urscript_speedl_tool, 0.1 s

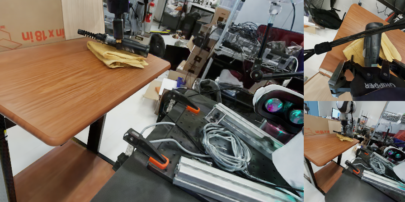R -51 246 734, 25 97 0, 9 -2 -100, 80. Camera 279, 15 52 84, 96 -28 0

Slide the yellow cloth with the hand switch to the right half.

speedl(in_tool([0.048, -0.003, -0.186, 0.00, 0.00, 0.00]), a=5)
rq_move(25)
